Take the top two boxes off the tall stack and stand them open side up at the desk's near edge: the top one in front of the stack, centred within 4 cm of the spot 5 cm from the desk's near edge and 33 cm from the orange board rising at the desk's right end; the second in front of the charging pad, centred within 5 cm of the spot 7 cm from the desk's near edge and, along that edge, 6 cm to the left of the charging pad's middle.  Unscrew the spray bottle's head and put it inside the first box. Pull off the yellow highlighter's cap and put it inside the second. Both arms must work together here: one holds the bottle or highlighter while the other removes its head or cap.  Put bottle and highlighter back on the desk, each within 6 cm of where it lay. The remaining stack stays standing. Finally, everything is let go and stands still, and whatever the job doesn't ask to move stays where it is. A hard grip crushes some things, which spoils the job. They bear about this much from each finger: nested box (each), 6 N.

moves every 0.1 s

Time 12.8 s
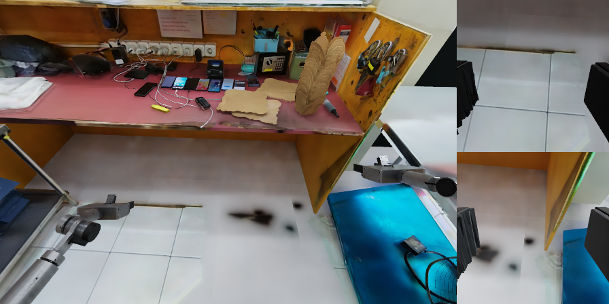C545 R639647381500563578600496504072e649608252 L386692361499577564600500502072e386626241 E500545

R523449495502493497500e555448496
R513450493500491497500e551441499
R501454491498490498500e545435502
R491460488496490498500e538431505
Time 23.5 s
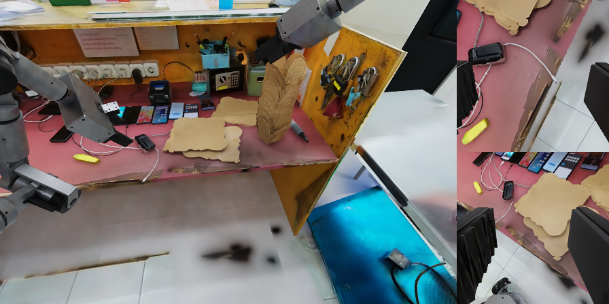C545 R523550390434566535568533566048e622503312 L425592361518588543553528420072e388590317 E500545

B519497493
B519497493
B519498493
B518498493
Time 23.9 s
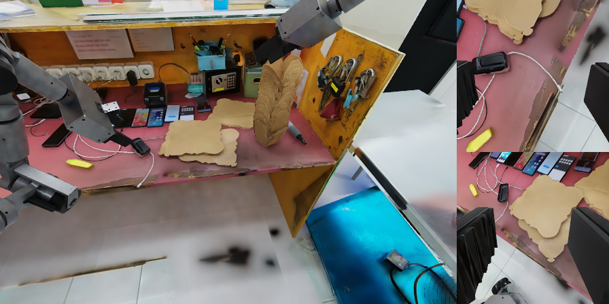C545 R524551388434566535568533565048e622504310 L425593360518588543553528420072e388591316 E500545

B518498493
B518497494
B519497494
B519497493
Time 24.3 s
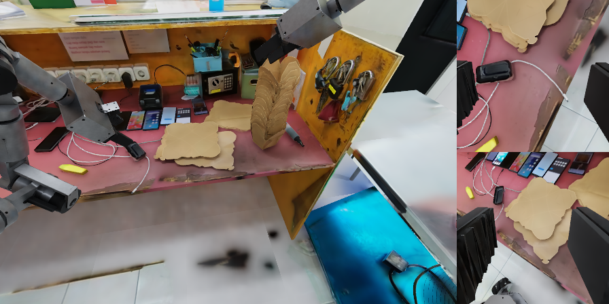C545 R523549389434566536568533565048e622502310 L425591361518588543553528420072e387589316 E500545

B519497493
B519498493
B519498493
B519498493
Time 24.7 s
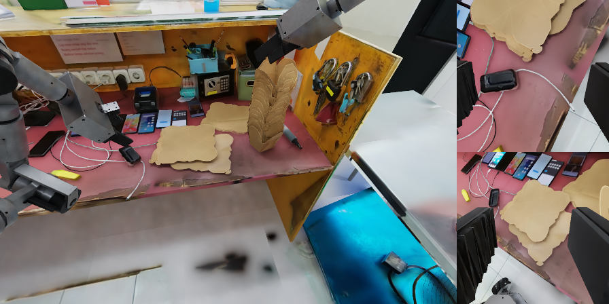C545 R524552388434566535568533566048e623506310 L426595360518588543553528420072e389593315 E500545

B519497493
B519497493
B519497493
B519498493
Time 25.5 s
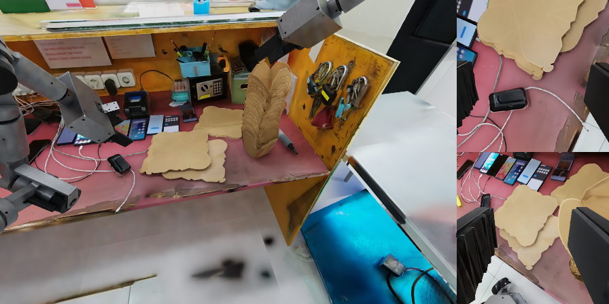C545 R523550387434566536568533565048e621503309 L424592359518588543552528420072e387590315 E500545

B519497494
B519497493
B519498493
B519498493
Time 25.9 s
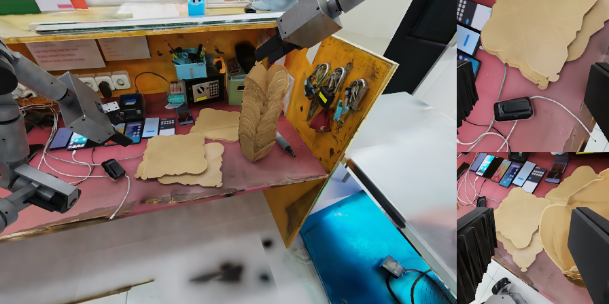C545 R525551384434566535568533565048e623505306 L426594356518588543553528420072e389592311 E500545

B519498493
B519498493
B518497493
B518497494
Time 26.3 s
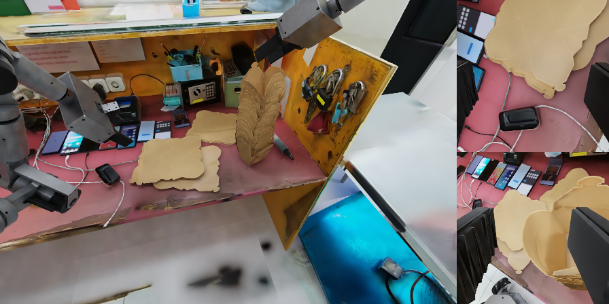C545 R521548393434566536568533565048e619501314 L422590365518588543553528420072e384588321 E500545

B518497493
B519498493
B519498493
B519498493
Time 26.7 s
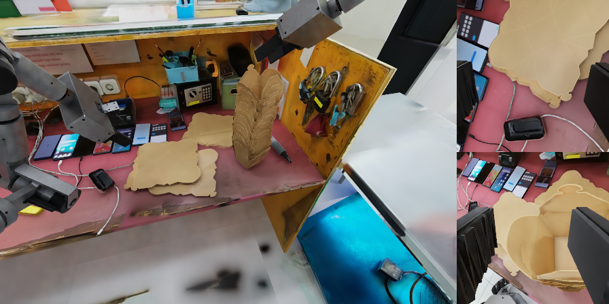C545 R525550390434566536569533565048e623504312 L426593363518588543552528420072e388591319 E500545

B519497493
B519497493
B519497493
B519498493
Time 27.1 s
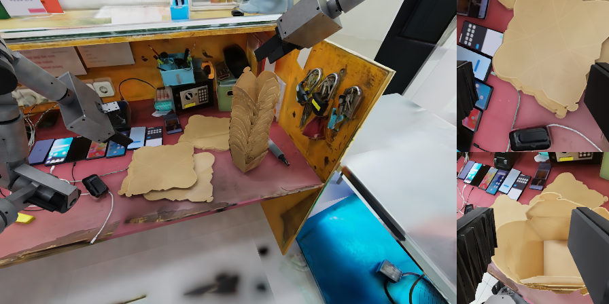C545 R525550388434566536569533565048e623503309 L426592361518588543552528419072e389591317 E500545

B519498494
B519498494
B519498494
B519497493
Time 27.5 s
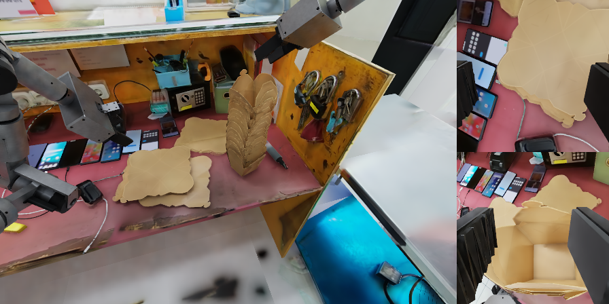C545 R524551388434566536568533565048e622504310 L425593361518588543552528420072e388591317 E500545

B519497493
B519497493
B514498495
B509499497
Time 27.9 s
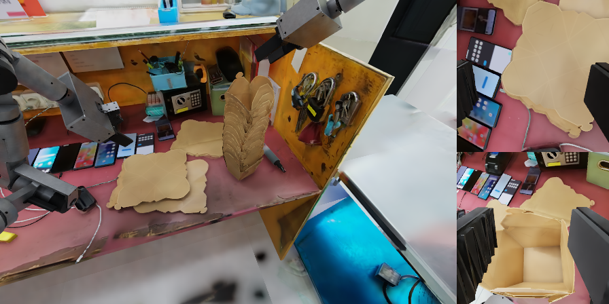C545 R524549389434566536569533565048e622502310 L425591362518588543552528420072e387589317 E500545

hold
hold
hold
hold
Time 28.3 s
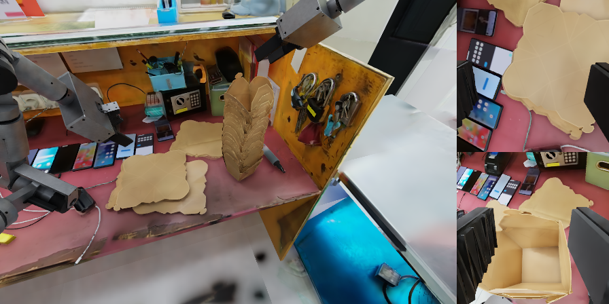C546 R526549387434566535568533565048e624502309 L427591359518588543553528420072e390590314 E500545

R500506502500500500478
R501511504500499500478
R502513505500499500493
R502514505500499500500
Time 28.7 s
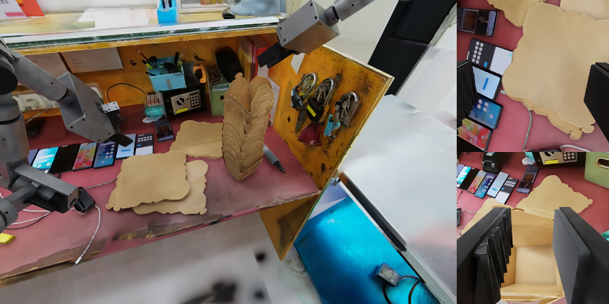C546 R526554388434567535568533566027e625505310 L427591359518588543553528420072e390590314 E500545

R502514505
R502513505499498500500e502514508
R502509504e502513507
R499508503
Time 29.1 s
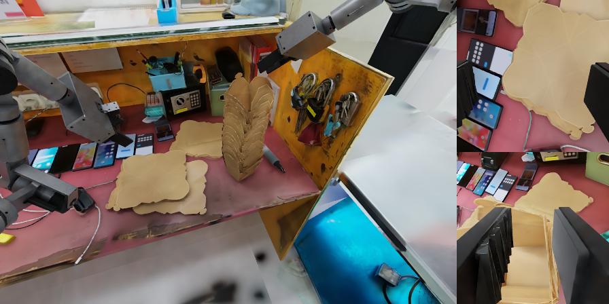C546 R527558390433567533566533567027e625509313 L427591359518588543553528420072e390590314 E500545

R498513502
R498514503
R499514503
R499514502
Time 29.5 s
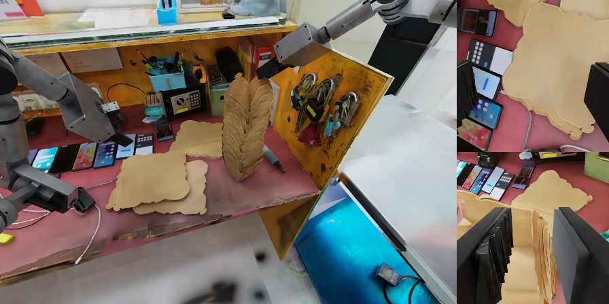C546 R527564392433567533567533567027e625512314 L427591359518588543553528420072e390590314 E500545

R498514502
R499510502
R500504500500500500479
R500501500500500500479
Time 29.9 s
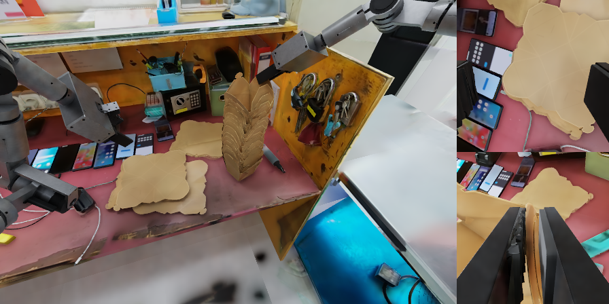C546 R526567392433567533566533567006e625513315 L427591359518588543553528420072e390590314 E500545

hold
hold
hold
hold
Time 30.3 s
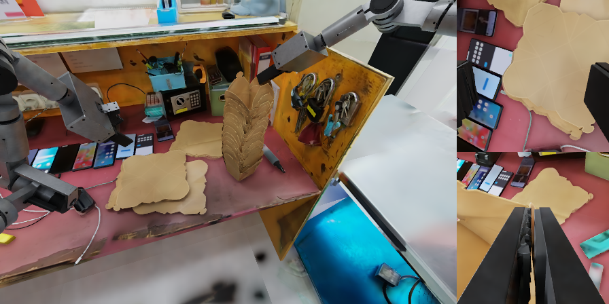C546 R526567392433567533566533567002e625513315 L427591359518588543553528420072e390590314 E500545

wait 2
R500497500
R500494500
R500491500
R500489500
R499479500
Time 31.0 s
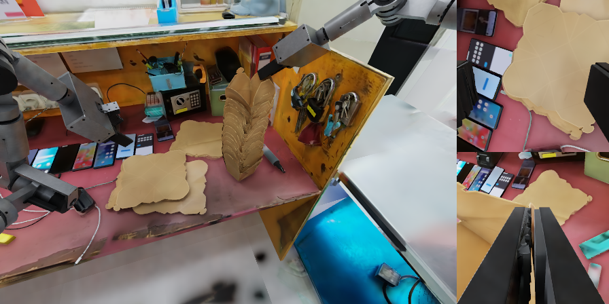C546 R527563392433567533566533567002e624511314 L427591359518588543553528420072e390590314 E500545

R499469500
R499457501
R499450501e489488497
R499448501
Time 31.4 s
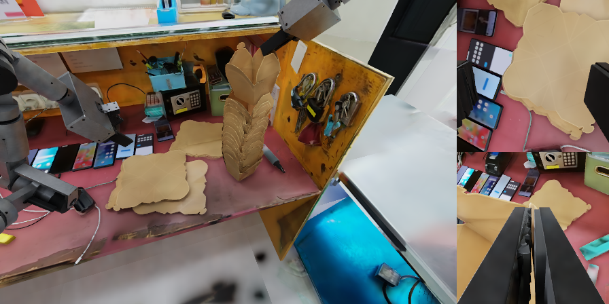C546 R527544392433567533566533567002e620506312 L427591359518588543553528420072e390590314 E500545

R499449501
R498470501
R498493500
hold
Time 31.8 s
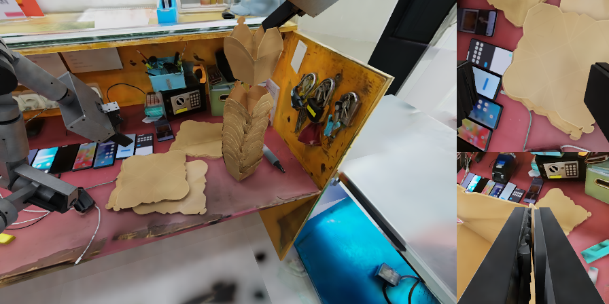C546 R526533392433566533566534567002e616503312 L427591359518588543553528420072e390590314 E500545

hold
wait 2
R497501498e499500500
R489502494e497498499
R479503488500502499500e493495498
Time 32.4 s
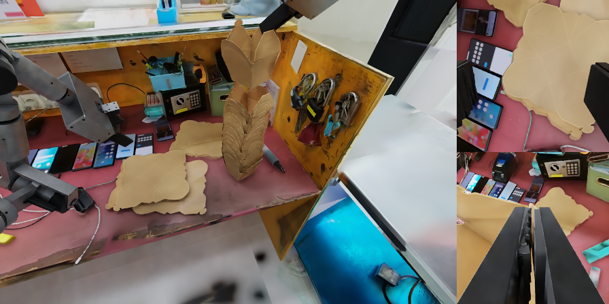C546 R523535390434567534567533566002e615503311 L427591359518588543553528420072e390590314 E500545

R470504481500503498500e491493497
R464504475501502498500e488491496
R459505470501502499500e486489494
R455506464502501499500e485488493
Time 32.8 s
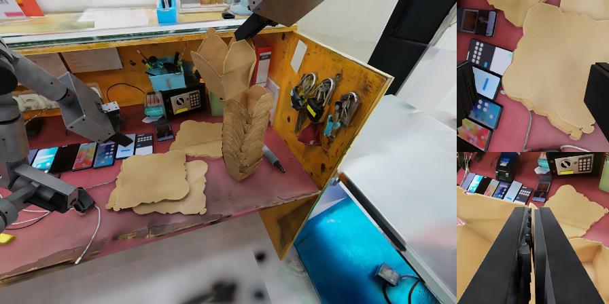C546 R506537379436568537570532564002e610498309 L427591359518588543553528420072e390590314 E500545

R455506458503500500500e485488493
R456505454503499502500e487488492
R459506453502498502500e486489491
R464507453502498502500e487489491
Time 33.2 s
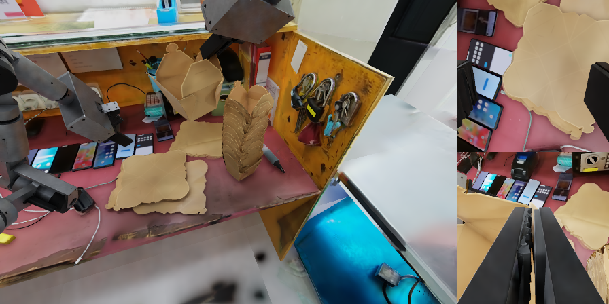C546 R488539359434565539569532565002e604494306 L427591359518588543553528420072e390590314 E500545

R471507456502498503500e490491492
R477506462502497502500e492492493
R484506471501497501500e493494494
R491503482e497497497
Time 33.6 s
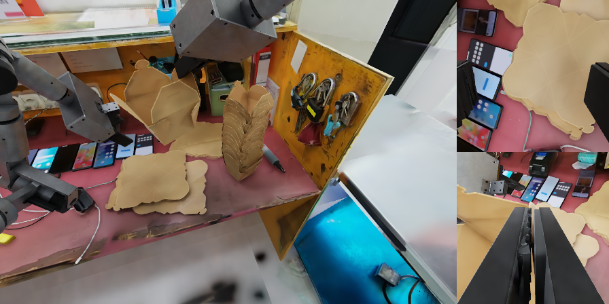C546 R479541345431562538566533568002e601491303 L427591359518588543553528420072e390590314 E500545

R497501494e499499499
hold
hold
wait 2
R501504501e501502502
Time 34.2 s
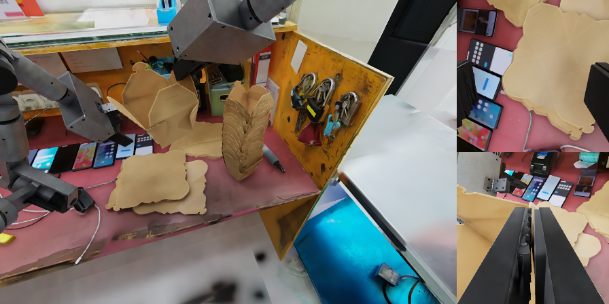C546 R478542344431562538566532568002e600491303 L427591359518588543553528420072e390590314 E500545

R504514502499501499500e501505505
R509527505498503497500e500508507
R514539507497504495500e500511510
R519549508497506493500e500514513
